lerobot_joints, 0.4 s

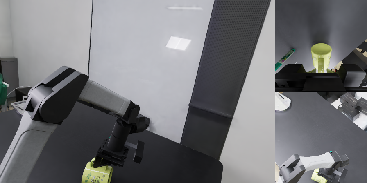R joints -16 116 87 -69 -10 51, 326 -26 110, -7 20 -98, -93 -38 -1, 39. Camera -99 -365 559, 86 43 -28, 48 -87 14
{"j1.pos": -15.8, "j2.pos": 115.6, "j3.pos": 87.3, "j4.pos": -69.0, "j5.pos": -10.0, "j6.pos": 51.3, "grip.pos": 52}

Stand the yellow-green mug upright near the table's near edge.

{"j1.pos": -8.1, "j2.pos": 103.8, "j3.pos": 78.0, "j4.pos": -58.9, "j5.pos": 7.6, "j6.pos": 59.4, "grip.pos": 51}
